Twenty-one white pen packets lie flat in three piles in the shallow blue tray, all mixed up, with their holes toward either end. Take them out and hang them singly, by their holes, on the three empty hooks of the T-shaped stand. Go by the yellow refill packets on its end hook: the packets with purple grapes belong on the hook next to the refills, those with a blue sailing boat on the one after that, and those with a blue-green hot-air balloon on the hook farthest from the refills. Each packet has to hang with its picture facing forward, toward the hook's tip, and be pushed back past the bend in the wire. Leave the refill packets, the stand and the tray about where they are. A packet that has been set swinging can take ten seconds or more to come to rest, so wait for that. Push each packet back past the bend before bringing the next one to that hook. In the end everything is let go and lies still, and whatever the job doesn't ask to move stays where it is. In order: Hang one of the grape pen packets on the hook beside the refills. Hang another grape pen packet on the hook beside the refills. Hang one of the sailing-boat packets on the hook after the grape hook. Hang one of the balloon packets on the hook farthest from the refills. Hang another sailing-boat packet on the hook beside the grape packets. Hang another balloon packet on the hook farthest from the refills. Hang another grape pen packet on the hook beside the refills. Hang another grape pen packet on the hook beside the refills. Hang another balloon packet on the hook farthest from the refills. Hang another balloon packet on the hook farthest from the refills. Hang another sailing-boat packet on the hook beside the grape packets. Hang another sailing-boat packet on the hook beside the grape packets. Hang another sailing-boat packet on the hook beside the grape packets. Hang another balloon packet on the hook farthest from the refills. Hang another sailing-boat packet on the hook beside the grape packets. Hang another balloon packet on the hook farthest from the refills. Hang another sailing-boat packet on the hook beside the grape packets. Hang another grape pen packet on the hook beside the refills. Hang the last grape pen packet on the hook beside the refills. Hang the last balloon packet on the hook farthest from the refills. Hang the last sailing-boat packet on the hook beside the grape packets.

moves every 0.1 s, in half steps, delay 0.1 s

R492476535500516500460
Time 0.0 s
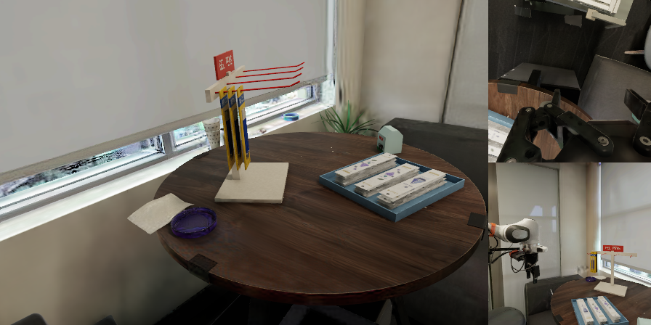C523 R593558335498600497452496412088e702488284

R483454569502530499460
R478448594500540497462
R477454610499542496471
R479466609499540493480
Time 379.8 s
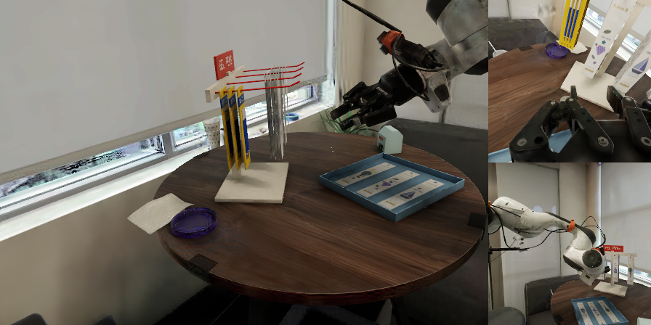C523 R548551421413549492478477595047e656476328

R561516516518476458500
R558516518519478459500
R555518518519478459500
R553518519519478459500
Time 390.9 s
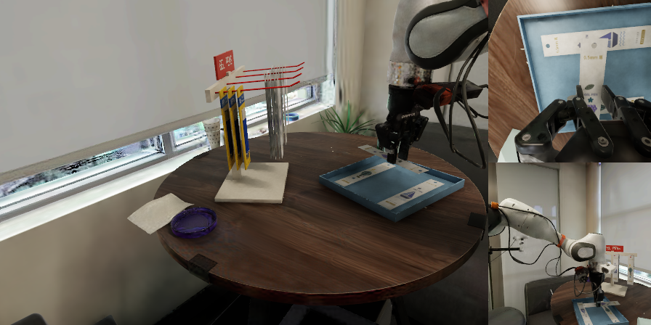C523 R583578426497600501407498464032e652477331

R498498497493600495490
R498498497493612495490
R498498497493622495490
R498498497493602495490
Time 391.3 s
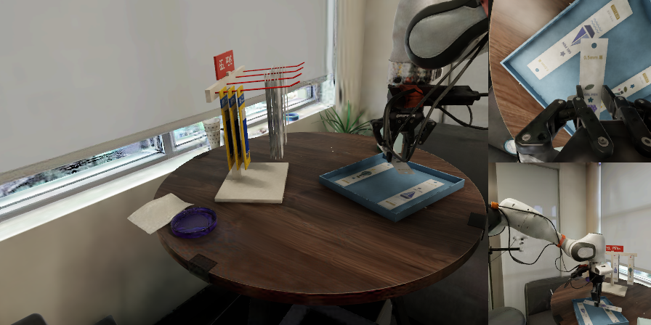C523 R583578426497600501402497518032e652477331

R498498497493612495490
R498498497493624495490
R498498497493602495490
R489472493489572509490
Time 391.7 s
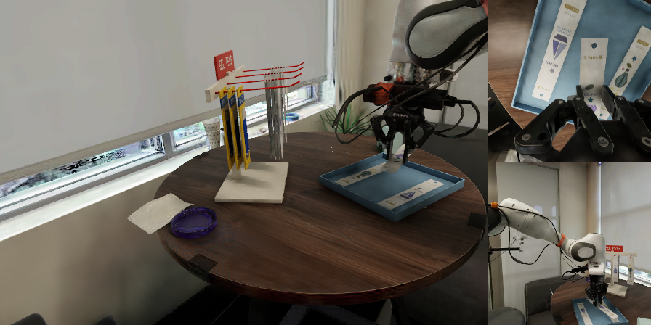C523 R583578426496600501427497568032e652477331

R481446492487550523490
R470424491485540535490
R464412490487536541490
R454412488486534544490
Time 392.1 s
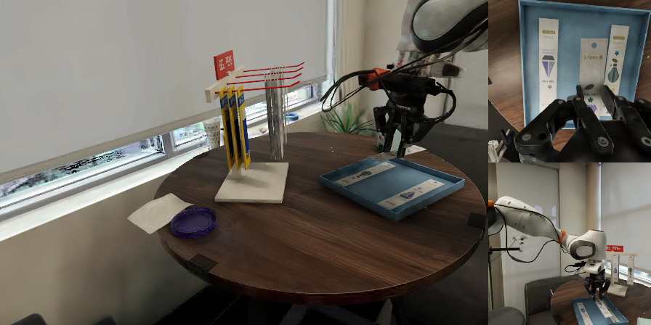C523 R579572425483599498448493585032e654476329

R448420485486532544490
R441430483486530544490
R438438483486530544490
R437442481486530544490
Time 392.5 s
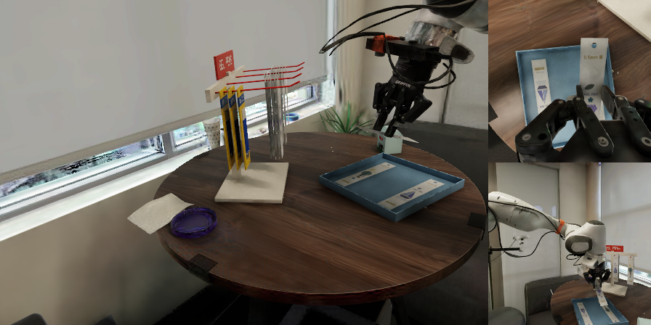C523 R571559424458591496464487592032e659475325

R435444482486530544490
R431446481486528544490
R424448478486526544490
R421452478486526544490
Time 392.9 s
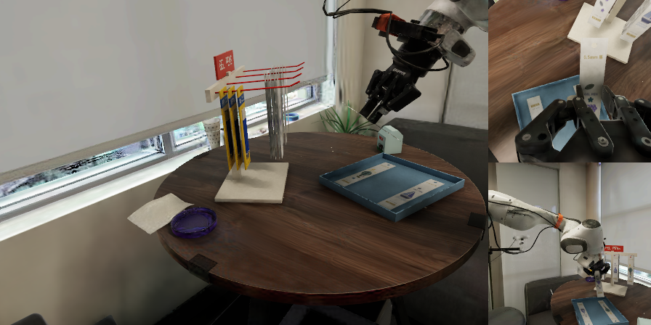C523 R561549423437578500483486598032e661474322

R417454479486526544490
R418460481488524543490
R425466483489520537490
R434474484491516530490
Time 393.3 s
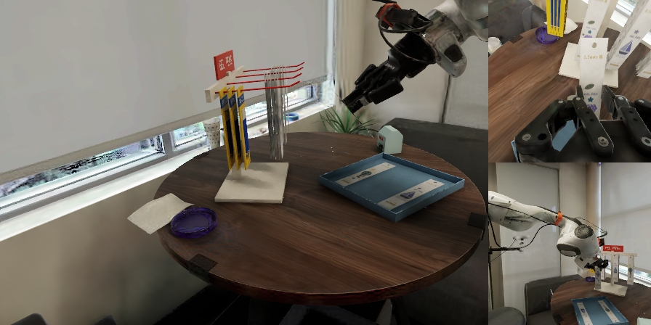C523 R550542422420560506500490600032e662474320

R443478486491514527490
R447484488493514526490
R453488492493512523490
R457492491495508519490
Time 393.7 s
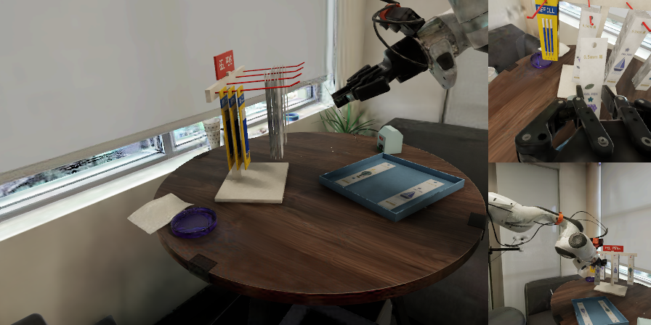C523 R544538422413547512511495599032e662474320

R463494491496504514490
R461496493497504512490
R459498494496504514490
R456498496496506514490
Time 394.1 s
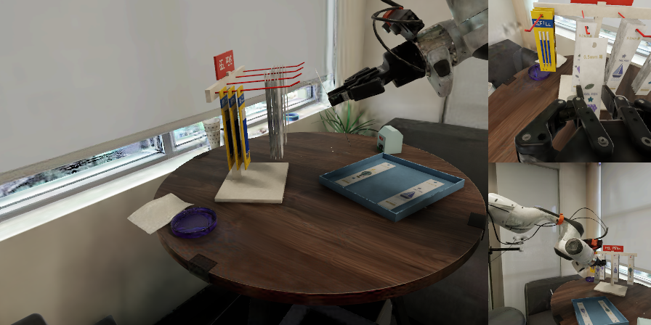C523 R542537422409539516516498599032e661474320

R458500495496504514490
R462500494496502508490
R468500495
R472498494
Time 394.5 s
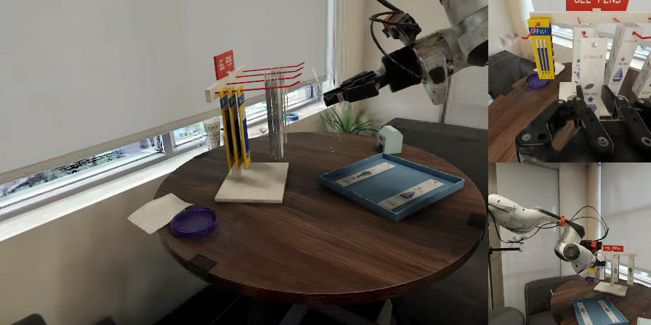C523 R539537422408534519520500598032e660474321

R472496494
R472496494
R472496494
R473496495
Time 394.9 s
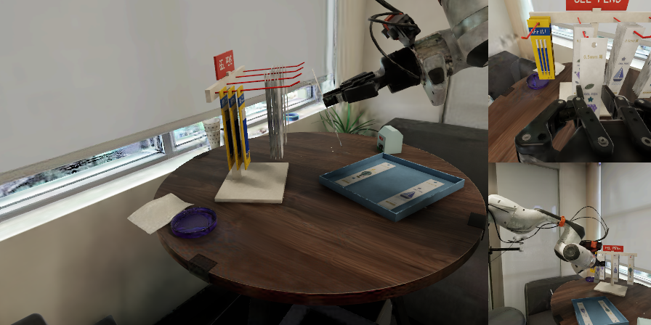C523 R538538421408534518520501598032e660474321

R480496501
R487496506
R493498508
R498498504
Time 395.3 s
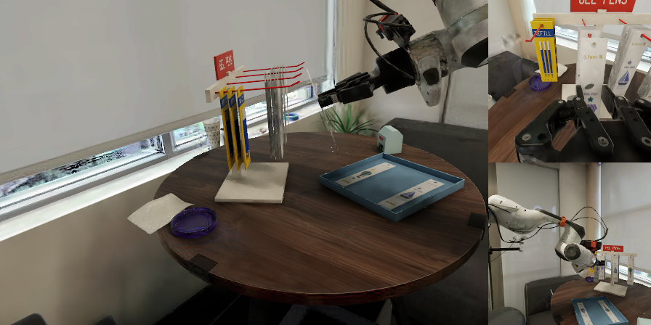C523 R536537421408534517519500598032e659475321

hold
hold
hold
hold
hold
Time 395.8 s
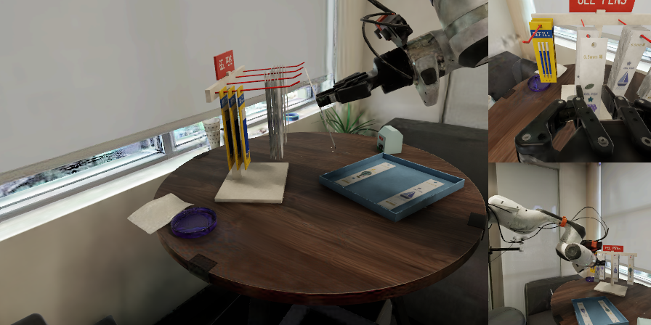C523 R536537421408534517519501598032e658475322

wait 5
R497498500
R491498502
R491498502
R488498502
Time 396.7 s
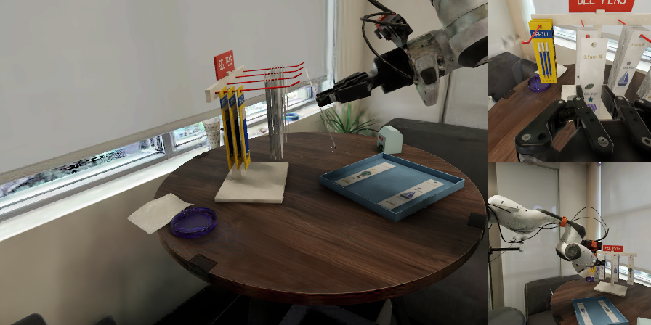C523 R535537421408534517519501598032e658475322

R490500500
R490502500
R490502500
R490502500
R490504500
R491504502
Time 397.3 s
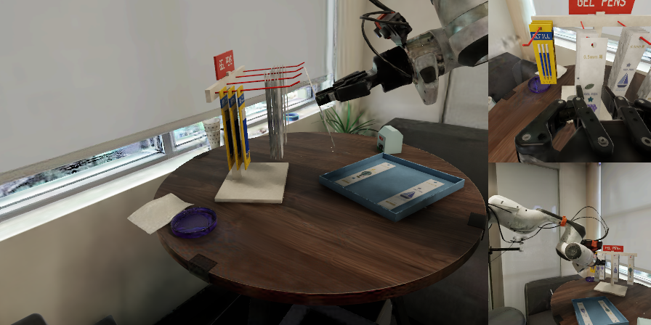C523 R535537421407534517519501598032e658475322

R491504502
R494502502
R497500502
hold
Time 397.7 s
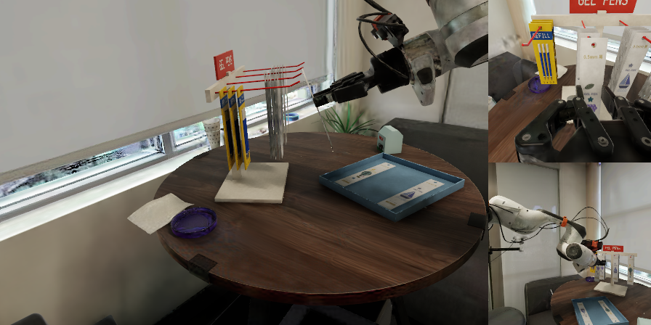C523 R534537422407534517518501598032e657475323

R500500500
R500500500
R498500501
R497500500
R496502501
R494504502
R492504503
R492506503
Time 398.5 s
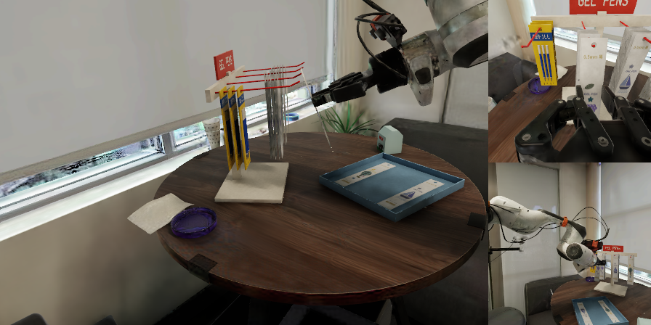C523 R533537422407534517519502598032e656475323

R490506503
R492504503
R494502502
R498502501
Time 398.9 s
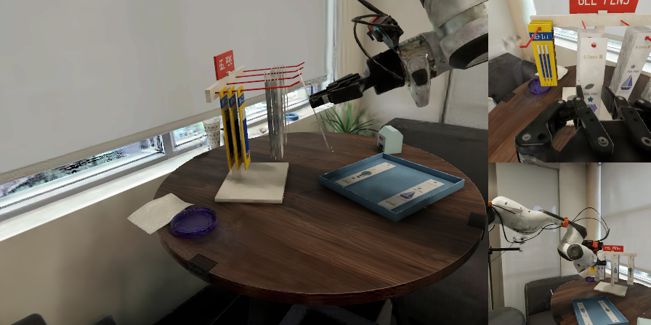C523 R532538422407534517518502598032e655475323

hold
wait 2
R492504503503500500490
R485508504502500503490
R474512505506500513490
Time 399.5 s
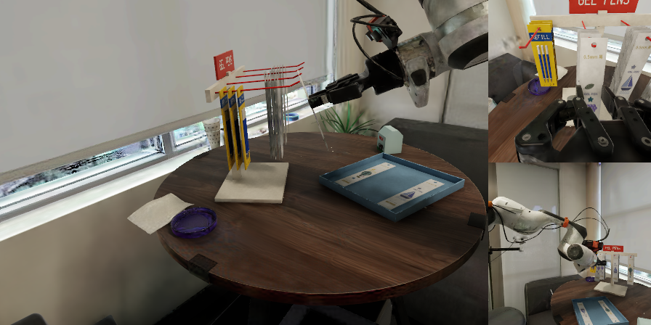C523 R531538422407533517519502598032e655475324

R463516509507500522490
R456514509509498531490
R455510510510496533490
R460504514511496530490
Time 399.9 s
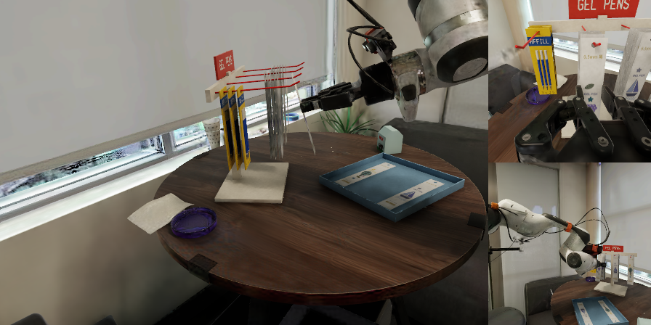C523 R526540422405523519521503598032e651476326

R473498511510496523490
R480496511508496519490
R483496508506496518490
R486496508506496518490
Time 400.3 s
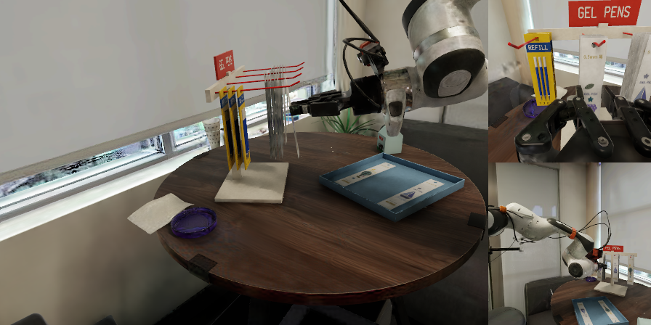C523 R521541423403512520520503598032e647478329

R486496508509496518490
R485496510509496518490
R486496508508496517490
R491494507507496512490
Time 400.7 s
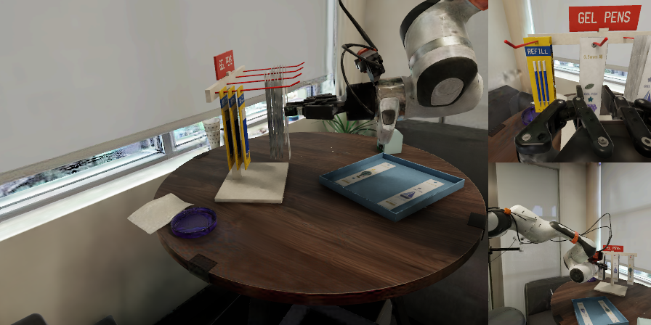C523 R518541424402504520520503598032e645479332

R497494505505498509490
R501494504505498506490
R505494503505498506490
R505494503504498505490
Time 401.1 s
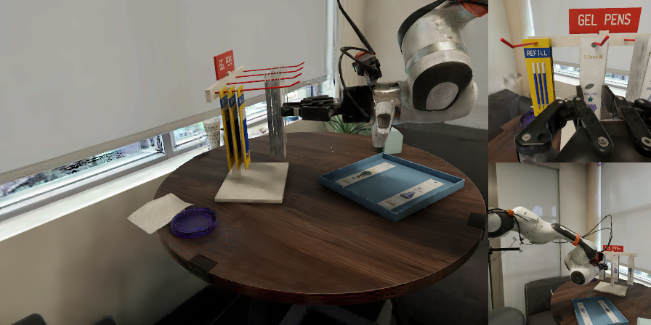C523 R517541424402502520520502598032e643479333

R505494503504498505490
R507496502
R507498502
R506500501
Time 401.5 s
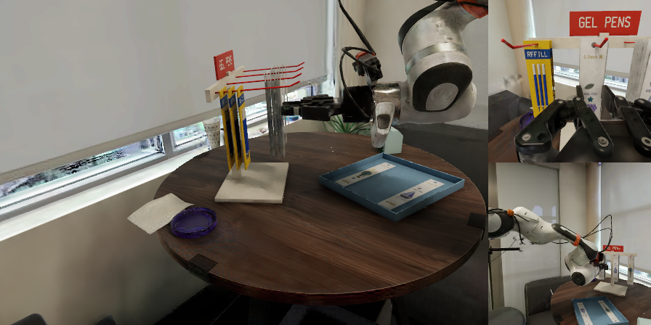C523 R517540425402500519519501598032e643480333

R504500499
R503500498
R502500496
R502502496
R502502496
R502500496
R502500496
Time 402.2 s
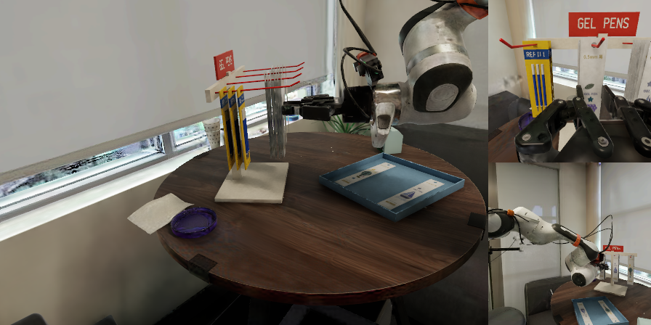C523 R517540425402500519519501598032e643480333

hold
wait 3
R502498499500500500515
R503498498500500500515
R532498492500500500515
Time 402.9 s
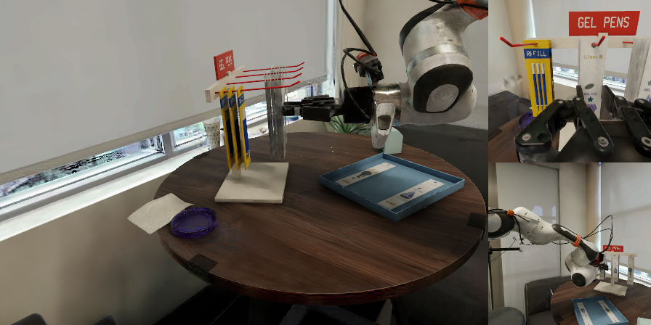C523 R517541425402500519519501598035e644480333

R560498486500500500509
R577502488507490487500
R585504489513482472500
R582508494517474461500
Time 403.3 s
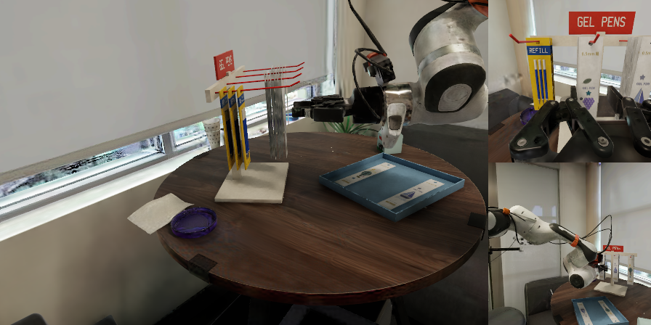C523 R524541424402502517517499598047e647478331

R577512500516472456500
R570522508517472454500
R567530513516474452500
R561532523517474451500
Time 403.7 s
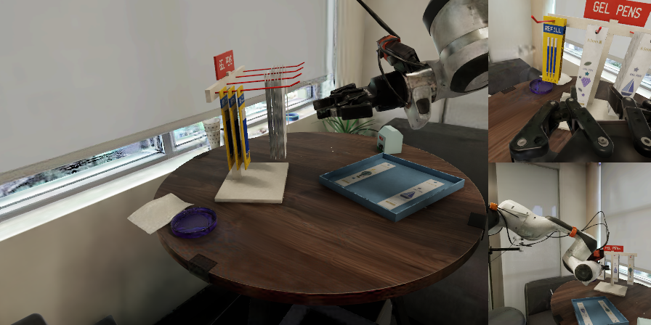C523 R536543423402521504501486599047e653477329

R558532528517474451500
R556530535518474452500
R554530539518474452500
R552534543518474452500
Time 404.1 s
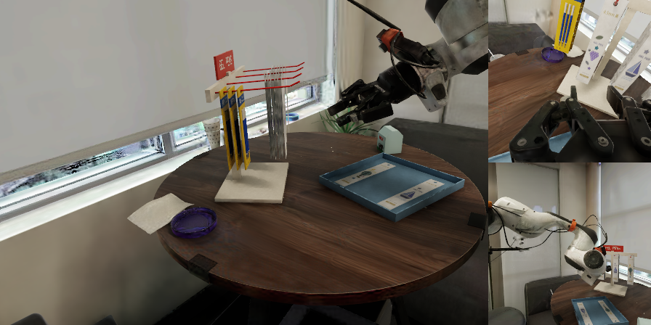C523 R545548424410543494483477596047e655476329

R551538549519476449500
R549542553519476449500
R548544554520476448500
R547546557520476448500
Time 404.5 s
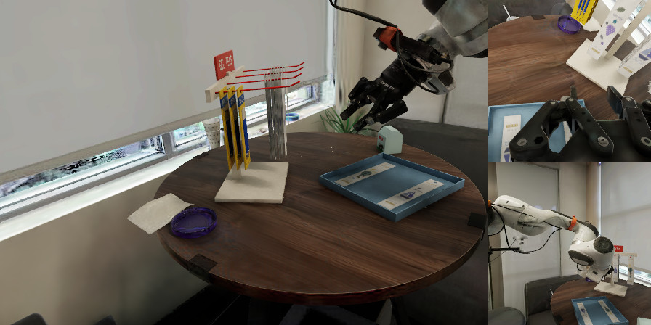C523 R554554426423563487463474589047e654477331

R546546558520476448500
R546548558520476448500
R544548559520476448500
R543548561523476449500
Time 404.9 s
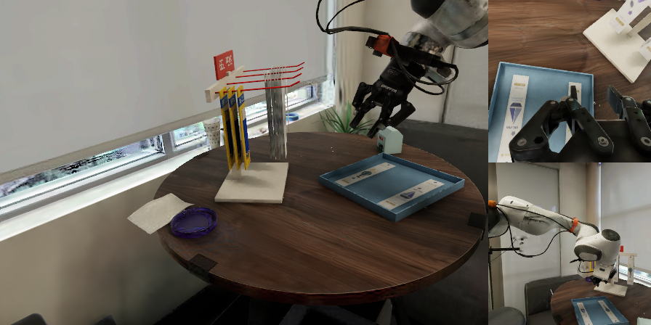C523 R562561429442580484445476580047e651478334

R540548560523476449500
R536550558523476449500
R531552555525476447500
R524556553526476449500
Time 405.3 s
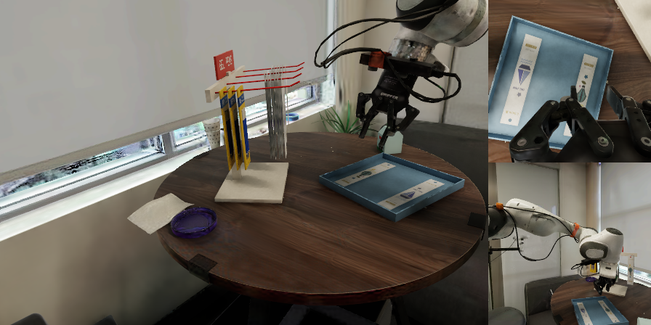C523 R570569433464592486429483568047e647480337

R518554549526476452500
R508538545521484463500
R502530544521486465500
R499524544524486466500
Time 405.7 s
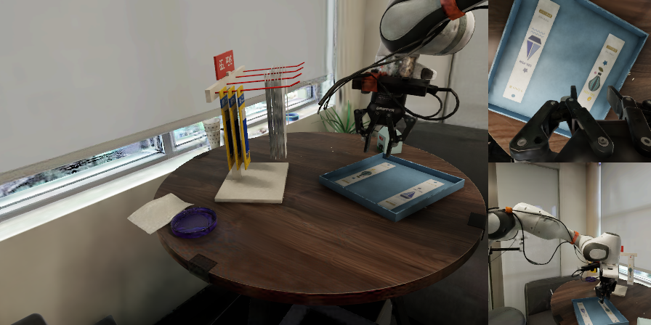C523 R574578434486598490418494557047e643482339

R495516542522490473500
R490506539519448482500
R487498541517404492500
R489492541513372497500
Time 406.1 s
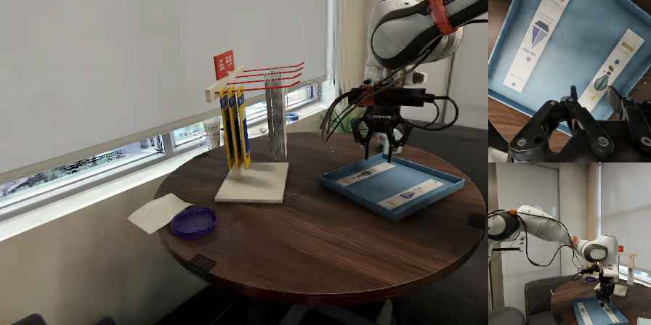C523 R575581434497600494410500543047e640483340

R489490541512396498500
R490492539512388498500
R489492537512372498500
R487492536510358500500
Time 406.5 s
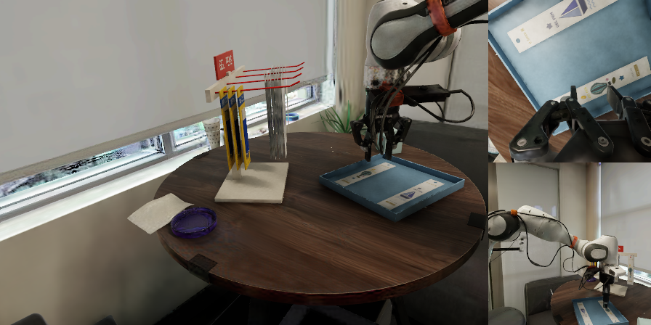C523 R575581435498600495401498486047e640483341

R487492536510392500500
R489492537510386500500
R490492536512372498500
R490492536512358498500
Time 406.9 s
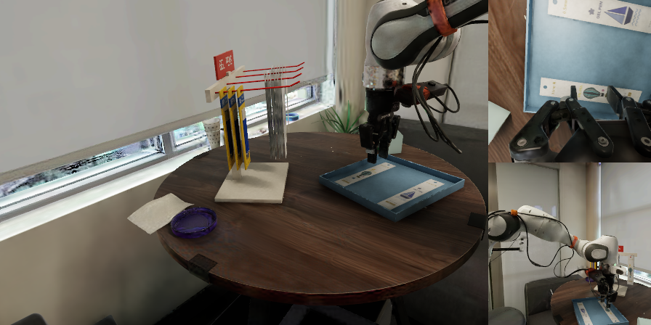C523 R575581435499600495428496431047e641483341

R490492536510390500500
R489492537510386500500
R489490537510372500500
R487490536511360501500
